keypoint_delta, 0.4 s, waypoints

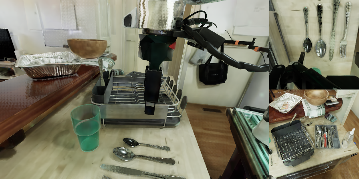R 47 168 283, 1 100 0, -15 0 -99, 84. Camera 374, 2 42 91, 100 -4 0

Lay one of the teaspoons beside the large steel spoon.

R503498500499500495501500504
